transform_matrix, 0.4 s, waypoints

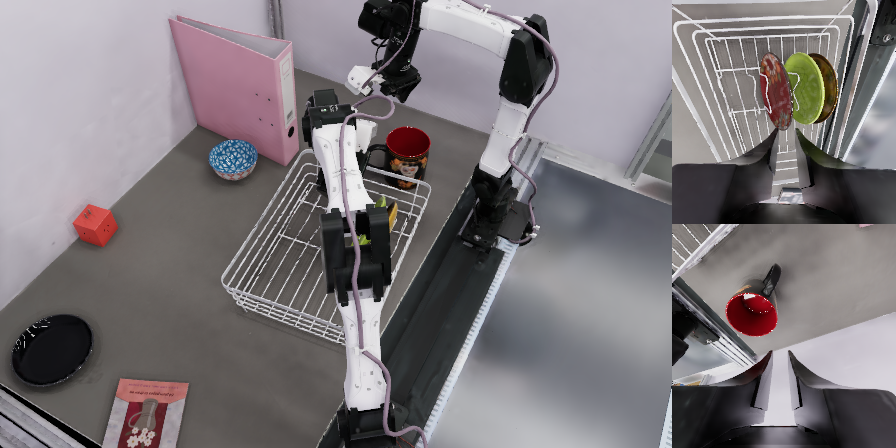R 278 -354 213, 13 9 -99, 93 -36 9, 24. L 244 -56 179, -7 -41 -91, -99 -7 11, 26. Camera -107 614 1031, 31 -55 -78, -87 -49 0
right matrix: 0.349 0.928 0.130 0.278 0.928 -0.362 0.090 -0.354 0.130 0.090 -0.987 0.213; gripper: 0.024
left matrix: 0.107 -0.992 -0.070 0.244 -0.910 -0.069 -0.409 -0.056 0.401 0.108 -0.910 0.179; gripper: 0.026

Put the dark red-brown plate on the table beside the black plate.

right gripper: 0.023
left matrix: 0.115 -0.992 -0.056 0.234 -0.903 -0.080 -0.422 -0.062 0.414 0.099 -0.905 0.172
